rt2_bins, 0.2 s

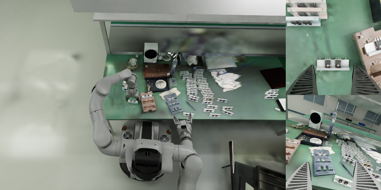R 365 -262 179, 93 -1 -37, 11 -95 30, 119. L 528 148 32, -2 0 -100, -7 -100 0, 104. Camera -188 24 1378, 51 2 -86, 8 -100 2

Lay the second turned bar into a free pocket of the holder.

0 128 128 128 128 128 128 2 128 128 128 128 127 128 33
